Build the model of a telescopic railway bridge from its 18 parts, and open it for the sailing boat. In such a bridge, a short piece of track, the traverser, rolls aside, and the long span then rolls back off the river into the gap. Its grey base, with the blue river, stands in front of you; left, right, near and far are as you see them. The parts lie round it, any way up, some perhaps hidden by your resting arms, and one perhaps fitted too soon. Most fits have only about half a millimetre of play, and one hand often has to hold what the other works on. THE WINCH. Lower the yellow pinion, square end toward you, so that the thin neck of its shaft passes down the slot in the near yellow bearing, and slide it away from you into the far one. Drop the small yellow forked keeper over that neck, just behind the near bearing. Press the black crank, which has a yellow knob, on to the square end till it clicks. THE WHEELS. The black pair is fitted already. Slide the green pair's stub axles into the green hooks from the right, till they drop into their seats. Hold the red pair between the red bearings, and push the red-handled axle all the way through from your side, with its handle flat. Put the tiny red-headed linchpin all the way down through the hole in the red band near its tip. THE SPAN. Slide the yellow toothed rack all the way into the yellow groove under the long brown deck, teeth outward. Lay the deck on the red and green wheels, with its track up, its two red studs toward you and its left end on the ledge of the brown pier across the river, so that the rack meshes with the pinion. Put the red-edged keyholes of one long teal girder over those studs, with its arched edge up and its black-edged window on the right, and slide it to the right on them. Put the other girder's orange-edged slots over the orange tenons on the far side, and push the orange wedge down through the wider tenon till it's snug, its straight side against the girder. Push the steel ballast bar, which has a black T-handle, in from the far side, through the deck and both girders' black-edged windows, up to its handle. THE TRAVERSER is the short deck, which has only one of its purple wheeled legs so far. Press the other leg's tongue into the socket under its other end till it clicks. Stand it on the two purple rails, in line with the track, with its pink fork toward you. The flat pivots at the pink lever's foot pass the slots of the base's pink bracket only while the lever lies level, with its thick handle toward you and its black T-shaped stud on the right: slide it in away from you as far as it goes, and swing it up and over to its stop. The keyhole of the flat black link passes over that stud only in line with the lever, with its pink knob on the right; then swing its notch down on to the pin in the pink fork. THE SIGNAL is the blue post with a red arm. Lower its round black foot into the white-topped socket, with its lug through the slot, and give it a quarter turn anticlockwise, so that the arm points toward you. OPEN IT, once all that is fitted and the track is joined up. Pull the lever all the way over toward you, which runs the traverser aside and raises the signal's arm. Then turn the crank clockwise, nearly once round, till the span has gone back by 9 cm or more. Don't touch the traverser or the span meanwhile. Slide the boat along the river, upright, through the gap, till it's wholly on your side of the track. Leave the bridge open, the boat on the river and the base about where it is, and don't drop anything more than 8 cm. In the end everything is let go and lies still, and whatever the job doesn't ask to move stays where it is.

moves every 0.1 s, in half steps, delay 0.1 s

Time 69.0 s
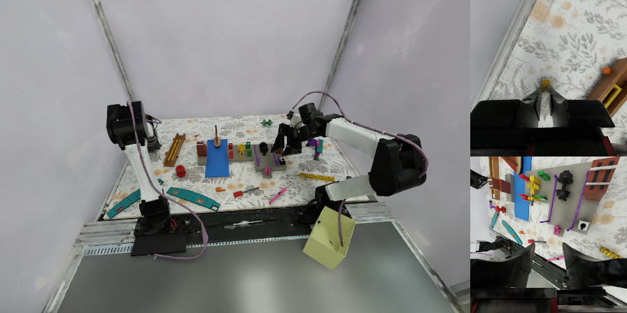C543 R547644413445571544583551523061 L392676450461570559584501554016

hold
L501490498
L501482498
L510466498496504505490
L517450496494508510490
L531442492487518521490
L541436493485526532490
L546438489483532541490
L547446482479534546490
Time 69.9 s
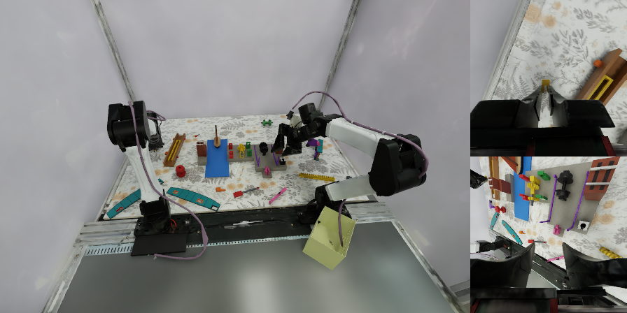C543 R547644413445571544583551523061 L399670451460569561588512546016

L547456469475534547490
L547460464474536549490
L548460462475536547490
L548456462477536549490
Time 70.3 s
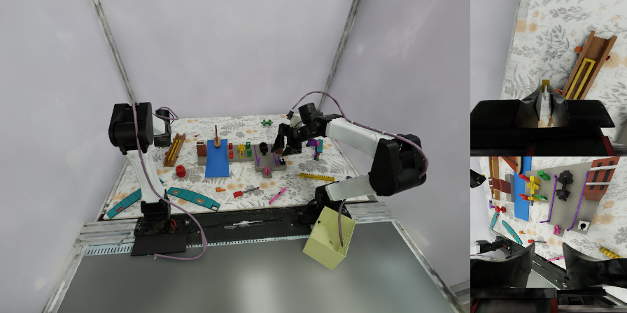C543 R547644413445571544583551523061 L409665448457565563590533527016

L548454465480536548490
L551454465481536550490
L551456465481536550490
L551458465484536549490
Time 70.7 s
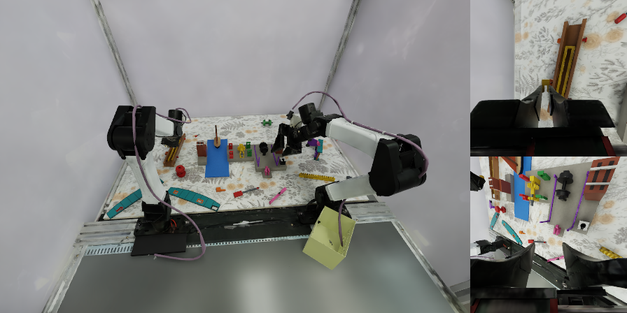C543 R547644413445571544583551523061 L420660445457561567585552507016

L551458465484536549490
L551458465485534551490
L553454469488534551490
L553454469488534551490
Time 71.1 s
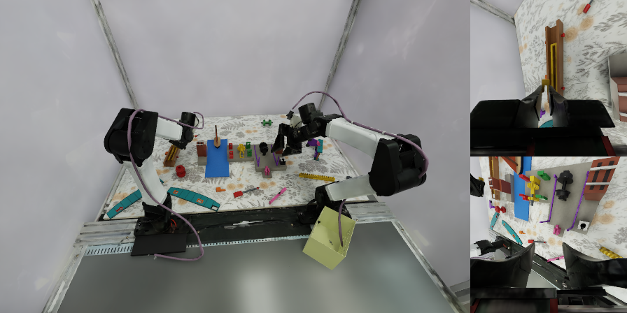C543 R547644413445571544583551523061 L431655441459555573573568489016

R494496500494502500500 L553454466490534552490
R489494504487504502500 L553454466493534552490
R474486509472506508493 L556456466493534552490
R461476514461508511493 L557454467494532553490
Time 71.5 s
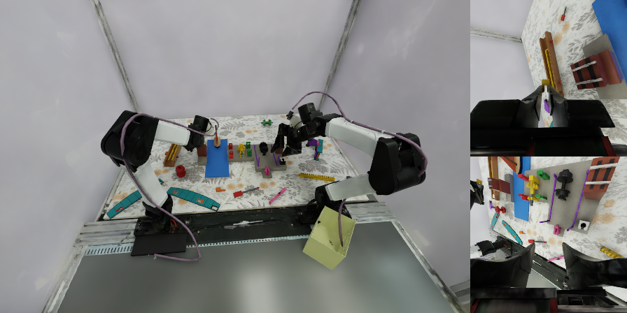C543 R546645413445573542583552519059 L443651437464550579553581473016

R449468514452510516490 L559452471497532553490
R441466507447510518495 L560452470498532551490
R438464499443510520491 L560452467500532552490
R436462495442510519494 L563448470501530551490
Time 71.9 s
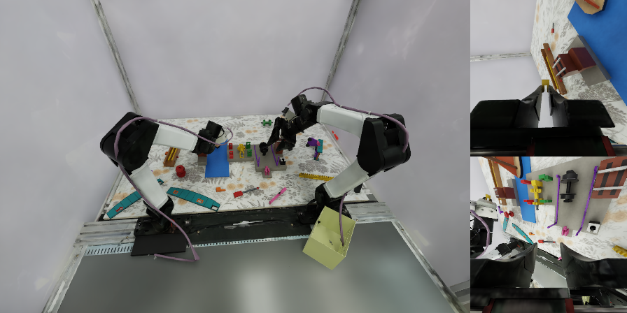C543 R540640419443576530580559502049 L455647433470544585528589464016

R434462494439510519491 L566448469504530551490
R436462492439510516495 L566448469504528551490
R452472485451506514500 L541456480503518539490
R456472483451508511494 L544458480506518539490
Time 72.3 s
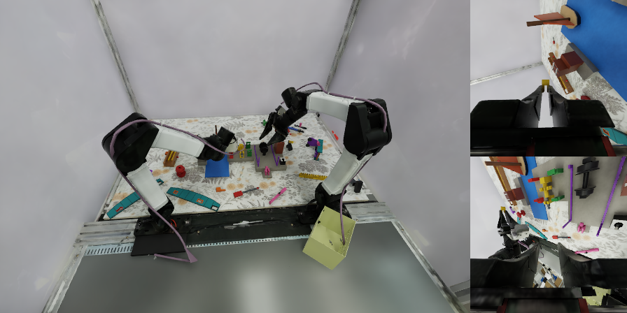C543 R531636422438577515576563483040 L468642428478538590502592462016

R456468483448508511494 L551456478505520541490
R459470486457506510500 L544460482505516534490
R455470488455506509495 L558460479506518536490
R457472482449508507495 L561458481506518539490
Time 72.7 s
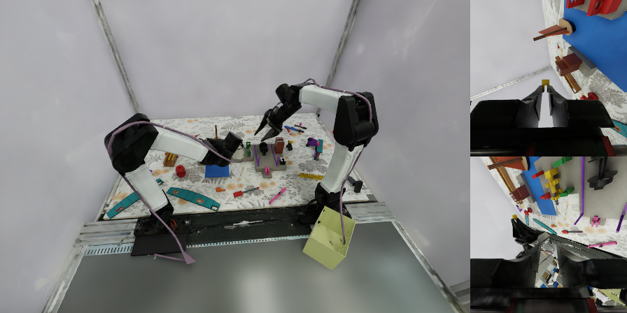C543 R526633423436577504572562469034 L475639424483533593485592464016

R461470485455506506500 L554458486507514535490
R456472486452508506500 L567456481508516536490
R459476480448508505500 L568452479510516538490
R460474482454506505500 L562454482510514535490
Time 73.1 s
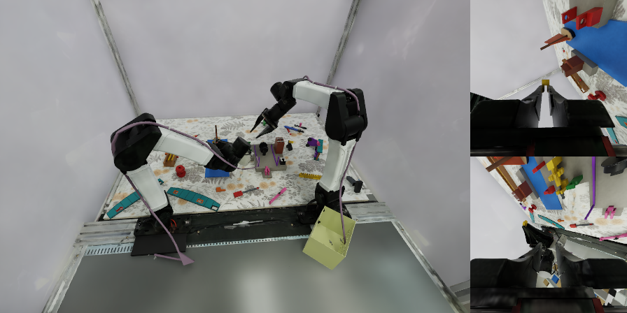C543 R521630425434575494569557456031 L484636420487529595467589468016

R455474482448508505500 L566454478510514535490
R454474477445508503500 L562454480510512532490
R461476477451506502500 L549460486508508528490
R457478474448506500500 L535466490507504522490
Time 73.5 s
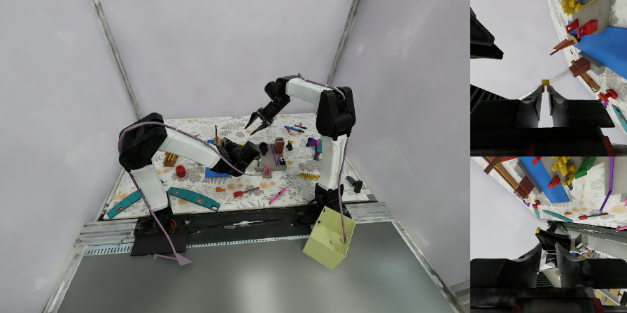C543 R514628427433572484566549444031 L494633416493525597453585475016

R458482472446506498500 L524472494507502519490
R462480473452506498500 L520474496505500515490
R465486470453504496500 L513476500504500511490
R469488468456504496500 L509476502503498508490
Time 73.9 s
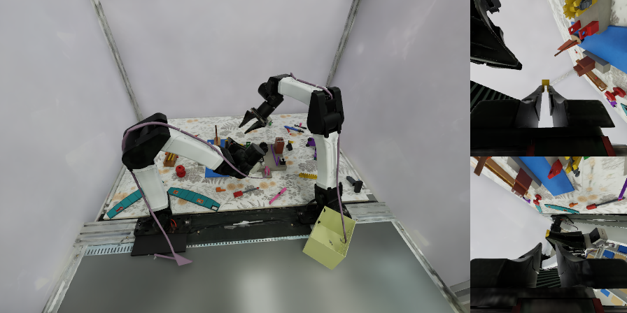C543 R509627426433570474565538434031 L497631415494523597448582477016

R472488471460504497500 L507480501503498508490
R472490471463504497500 L507480501503498505490
R479490472469502497500 L506480502503498505490
R481490473474502499500 L504484501503498505490
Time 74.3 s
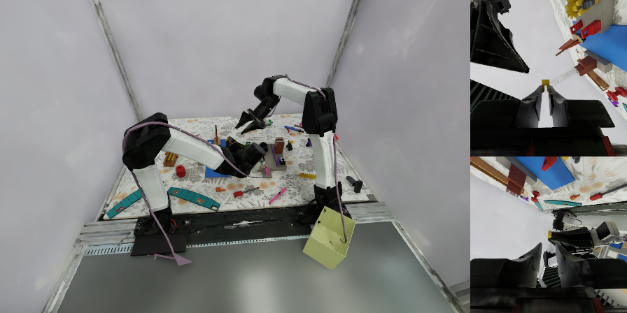C543 R506628425434568468564529429031 L498630415494522597448582478016

R482494474479500500500 L502494501502498507490
R482498474482500500500 L498500499500498506490
R484500476484500500500 L500504500
R487500478486500501500
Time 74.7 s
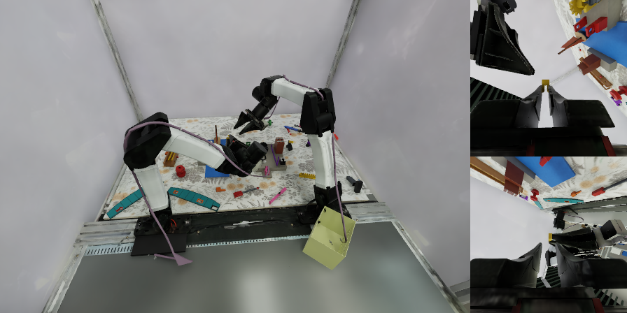C543 R504627424434567466564526428031 L498629415492521597446581478016

R492500482486500501500
R494500482486498501500
R494498482486498501500
R494498482486498501500
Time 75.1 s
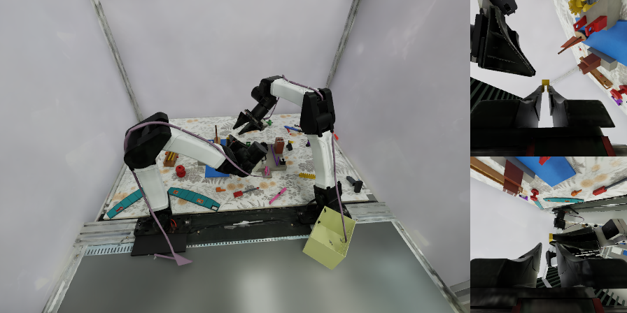C543 R504627424434567466564526428031 L498629415492521597445581478016

R494500482487498500500
R497502485490498499500
R499502489493500499500
R502500494
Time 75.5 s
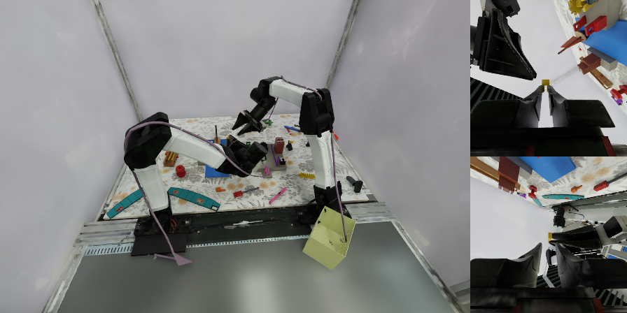C543 R503627422433565463564524427031 L498629415492521597445581478016

R503502497
hold
hold
hold
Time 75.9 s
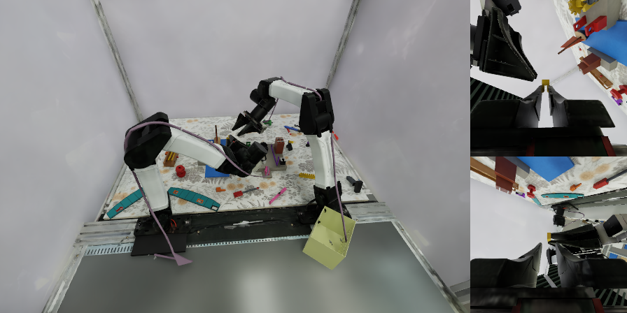C543 R503628422434564462564522426031 L498629415492521597445581478016

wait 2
R502496501
R497500500
R494504498
R487508494503498503500
R481510492507498504500
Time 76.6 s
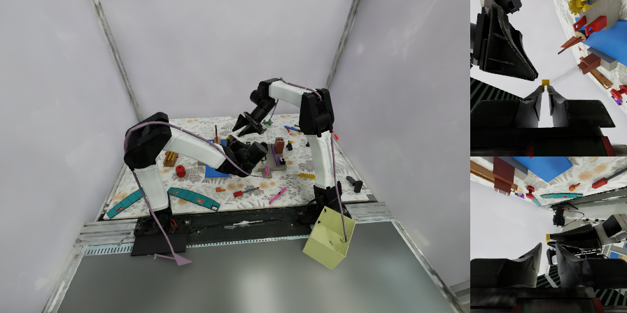C543 R503629421434564460564520426031 L498629415492521597445581478016

R477508493509498505500
R480502496510498506500
R482494500512498508500
R483492501512500508500
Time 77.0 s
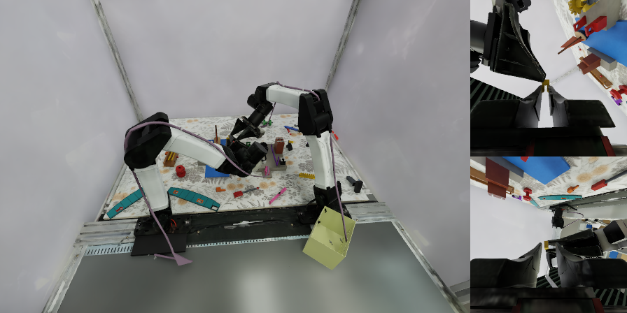C543 R501632419435564459565519427031 L498629415492521597445581478016

R484492500510500506500
R484492497510500506500
R484490497510500506500
R487488500510500506500
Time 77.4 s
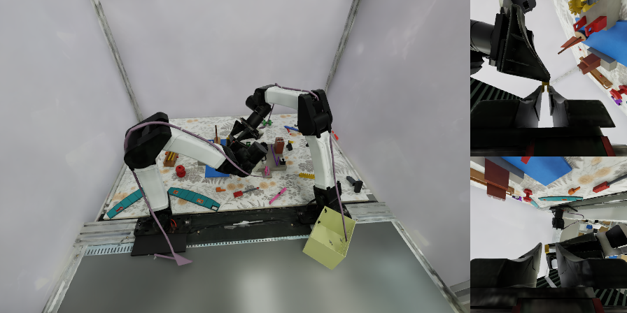C543 R499634418435564459565519427031 L498629415492521597445581478016

R490484502510500506500
R493480505510500506500
R495480503510500506500
R495480503510498506500
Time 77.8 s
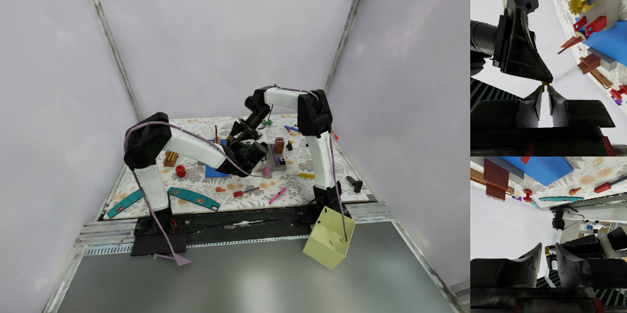C543 R498635418435564460565520426031 L498629415492521597445581478016

R496482502509498505500
R497488500507498504500
R497494503
R497496503
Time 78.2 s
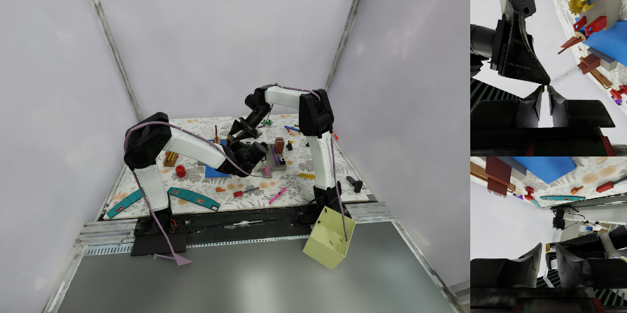C543 R498633418434564461565523427031 L498629415492521597445581478016

hold
R500498503502500501470
R500498503502500501470
R500498503502500501481
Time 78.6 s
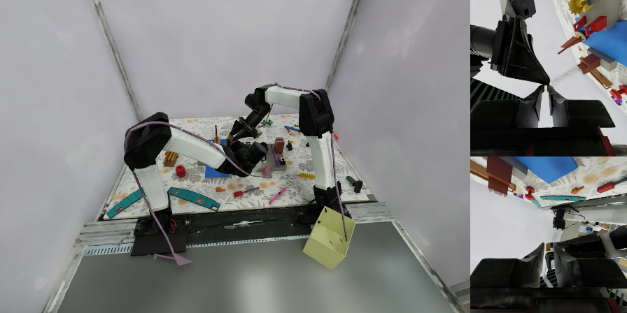C543 R498633418434564462565523427008 L498629415492521597445581478016

R500498503500500500493
R502498501500500500493
R500498503500500500493
hold
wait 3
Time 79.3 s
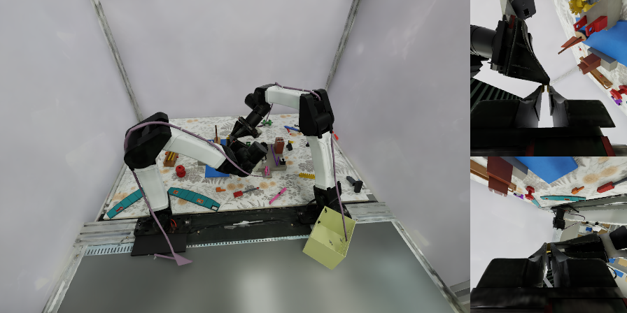C543 R498632418434564462565524428009 L498629415492521597446581478016

L500502500499502502515
L500502500499502502515
L500502500499502502514
R501506498
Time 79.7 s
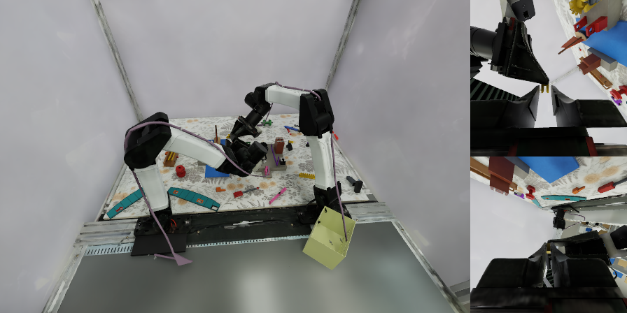C543 R498631419433564463565525428009 L498629415492521597446581478030

R503508497
R503508497
R503508497
R503508497
R503508497
R503508497
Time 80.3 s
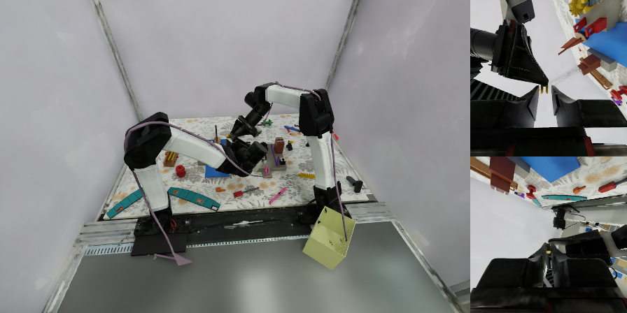C543 R498631419433564462565525428009 L498629415493521597445581478030

R501508498
R500504500
hold
hold
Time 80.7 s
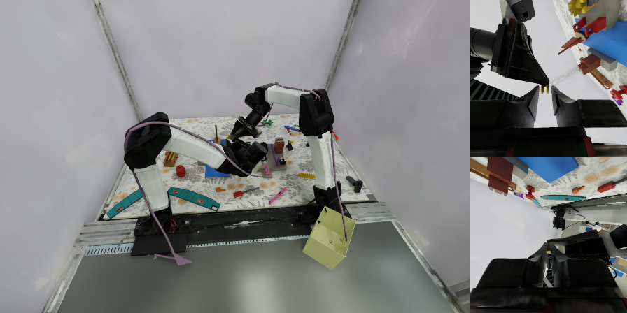C543 R498632418433564462565524428009 L498629415493521597445580478030

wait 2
R502504504505498504492 L498496493
R505504507510496506492 L499496486
R505508510521490515492 L498494469500500497500
R507510511531484522492 L498492453498500496500
R507508514540480527492 L490496450496504486500
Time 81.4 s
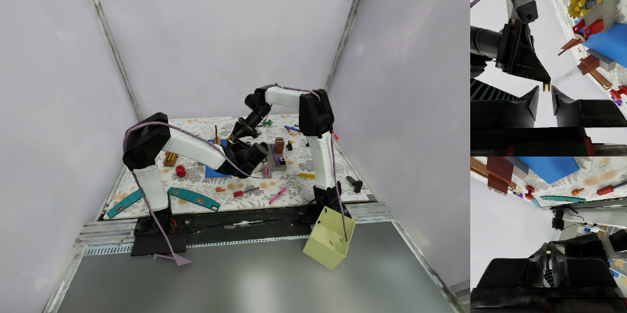C543 R498634418433563462566529431009 L500630412496523597445581479030

R507500516548478530492 L485496453494506476500
R505494515554478533492 L480498459492506467500
R507490514556476533492 L476514461487510460500
R507484514558476534492 L479530461481514460500
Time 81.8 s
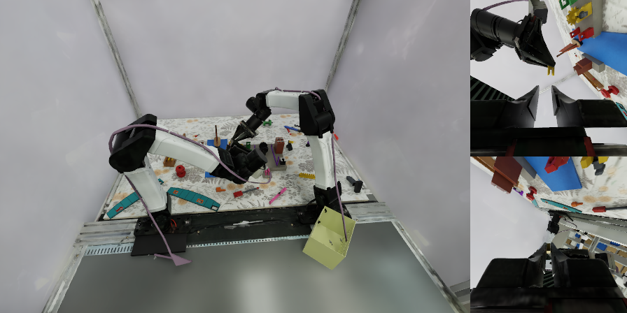C543 R499639420429562466568547444009 L498628405504525597456587480030

R506480518559476535492 L480536462480516459500
R506484518559476535492 L489534461478516458500
R506486518559476532492 L490532462478516458500
R506486518559476532492 L495528469482512463500
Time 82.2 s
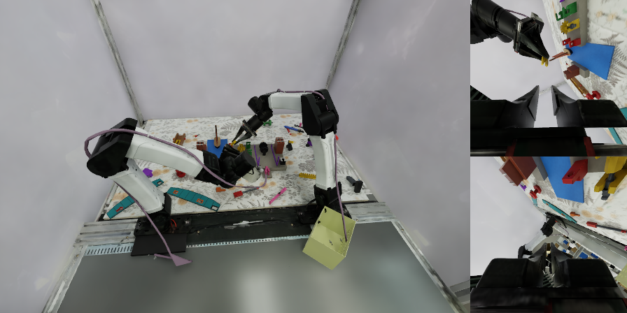C543 R500640421424559471565567464009 L495631399518531594471593475030

R506484518562476532492 L498526475485510471500
R506484518562478532492 L503518487489504480500
R504484520562478532492 L507514492492502488500
R503484521565478532492 L505510497494500492500
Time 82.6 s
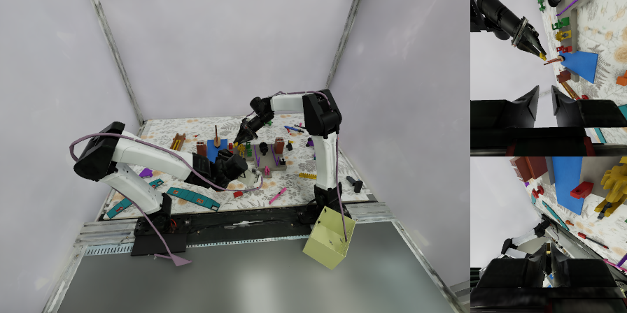C543 R502642422420555476559579487009 L494634396525533591479594471030

R502484523565478532492 L504506498497500495500
R503486521565478532492 L504506498497498495500
R503482524566478530492 L503504500
R503482524566478530492 L503504500
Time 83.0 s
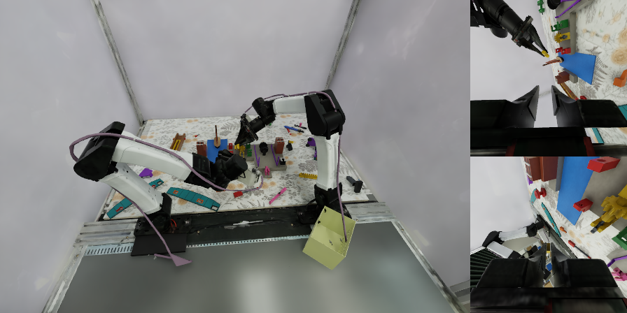C543 R503644424416551480550586511009 L494634396525534591481594470030

R503482524567478529492 L503504500
R503482524567478529492
R503482524567478529492
R502482525567480529492
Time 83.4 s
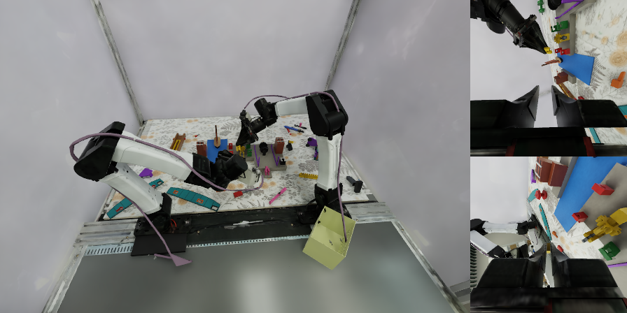C543 R504646425413547483539585536009 L494635396525534590483594470030

R503482524569480527492
R502482525569480527492
R501478527570480526492
R501478527570480526492 L500496500
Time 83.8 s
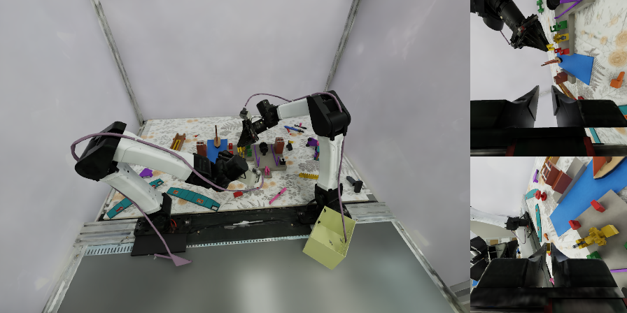C543 R505648427410542485526577559009 L494635396525534590482594469030

R502480525570482526492
R502480525570482526492
R502480525571482524492
R502478528571484524492
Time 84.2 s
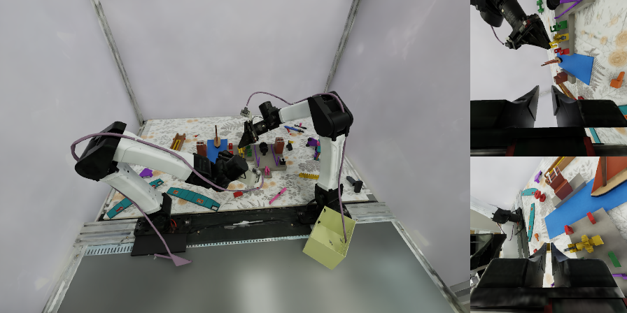C543 R506650428408537487514561578009 L494635396525534590482594469030

R502476528573484523492
R502476528573484523492 L501496498
R502474528573484523492 L501496498
R501476527572486520492 L503496500
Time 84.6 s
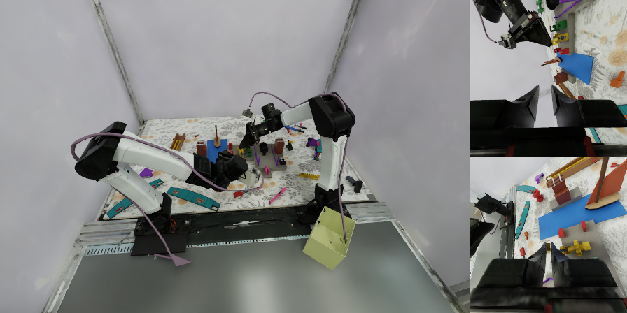C543 R506652430406533489504540592009 L494635396525535590482593469030

R502478525572486520492
R502478525567488518492
R502478525561490518492
R503476524551494515492
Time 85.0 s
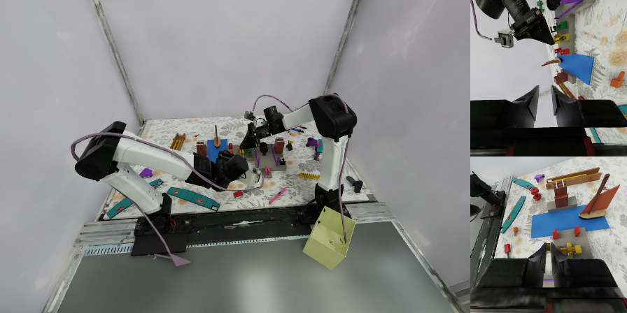C543 R507654431405530491496517598009 L495635396525534590482594469030

R503480521538496511492
R503480521529498509492
R502482520522498508492
R501484517516500506492
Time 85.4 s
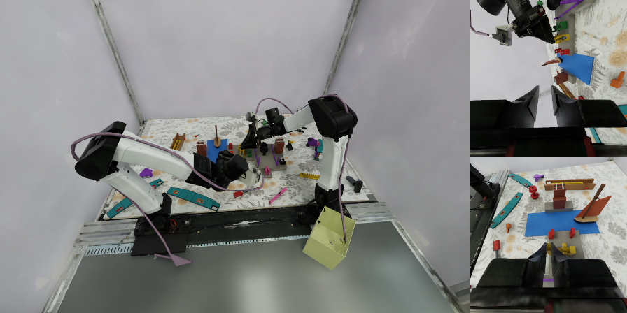C543 R508654433404528492494506600009 L495635396525534590482594469030

R500486513512500505492
R499488510510500503492
R499488510510500503492
R499488510510502503492
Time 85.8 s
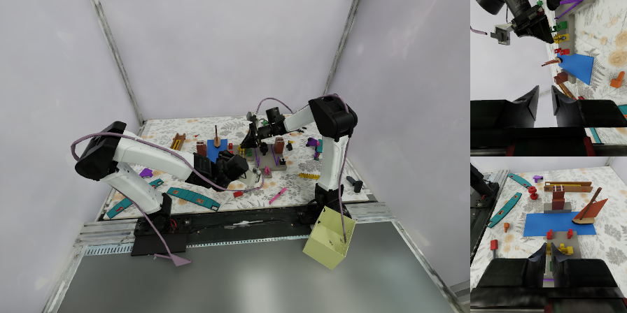C543 R508653433404527492493504600009 L495635396525534590482593469030

R499490510509502502492
R501490508507502504492
R502492507
R502492504
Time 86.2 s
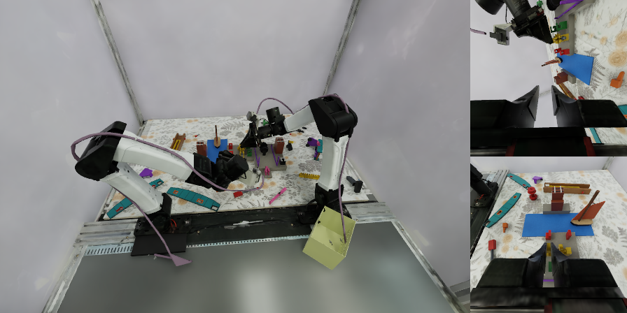C543 R508653434404526493493501600009 L495635396525534590482593469030

R502494501
R500494500
R500494500
R500496500
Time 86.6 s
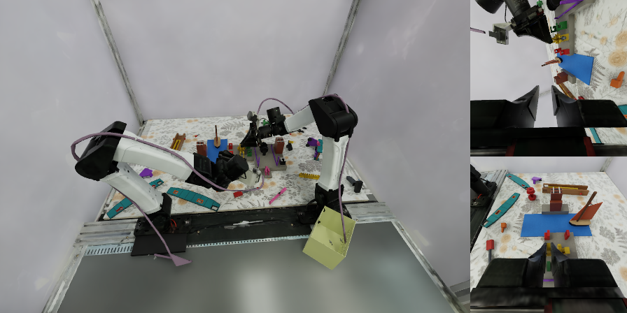C543 R508653435404526494494499600009 L495635396525534590482593469030

hold
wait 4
R498502499
hold
hold
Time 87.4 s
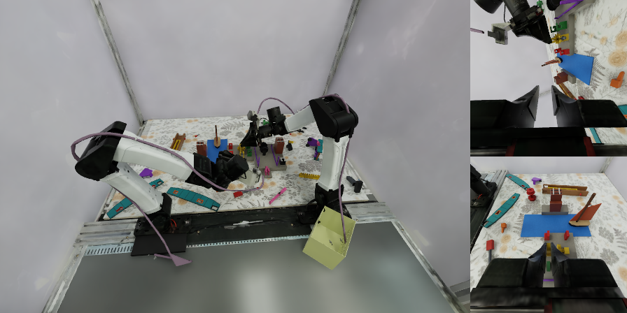C543 R508652435403525494494499600009 L495635396525534590482593469030

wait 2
R499504502
R499504502
R500506503
R500508503
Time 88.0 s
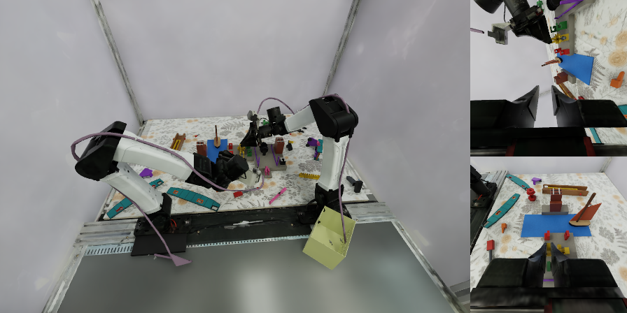C543 R508652435403525494494499600009 L495635396525534590482593469030

R502508501
R500508500
R500508500
R499508502
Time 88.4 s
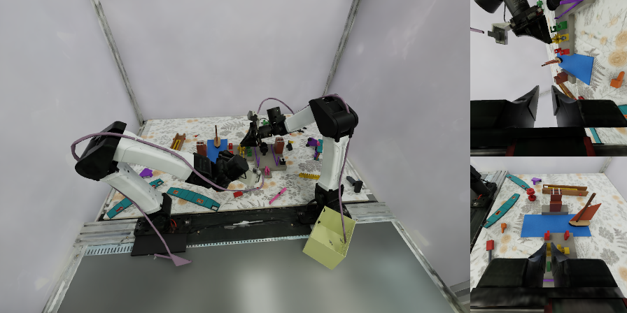C543 R508652435403525494494499600009 L495635396525534590482593469030

R500508503
R499508502
R500508500
R500508500
R502508501
R502508501
R500508500
R500508500
R500506500
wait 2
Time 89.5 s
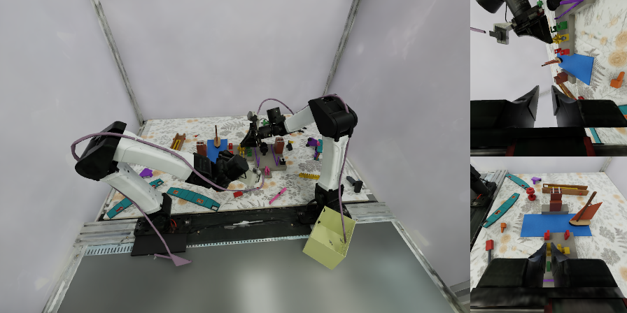C543 R508653435403525494494500600009 L495635396525534590482594469030

hold
hold
R500504500
R500506500
R500506500
R500506500
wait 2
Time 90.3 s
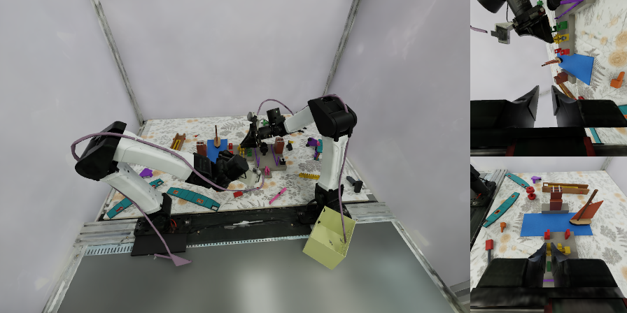C543 R508654435404526494494500600009 L495635396525534590482594470030

hold
R500504503
R500506503
R499506502
hold
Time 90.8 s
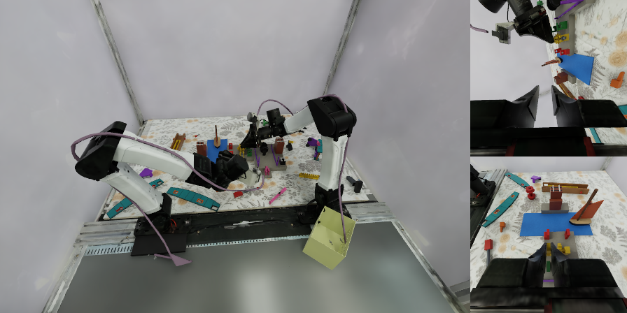C543 R508655435404526494494500600009 L495635396525534590482594470030

hold
hold
R502504501
R500506500
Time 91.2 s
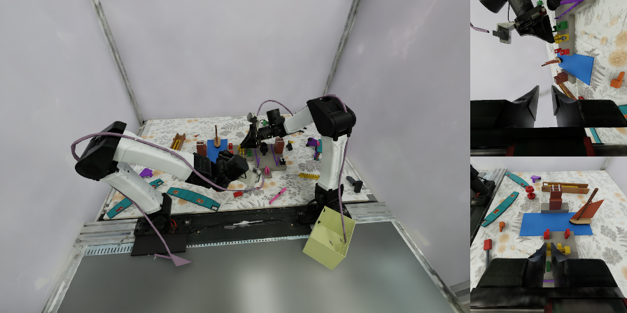C543 R508655435403526494494500600009 L495635396525534590482594470030

R500506500
R500504500
hold
hold
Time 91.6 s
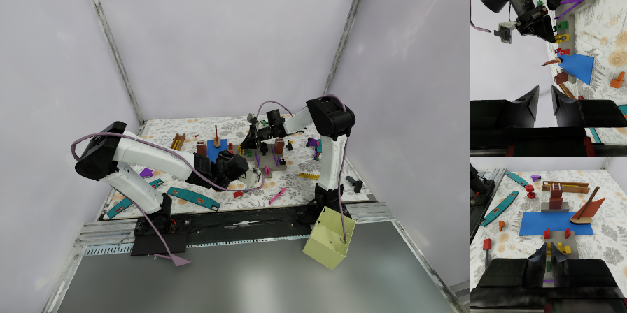C543 R508656435404526494494500600009 L495635396525534590482594470030

R500504500
R500506500
R500506500
R500504497
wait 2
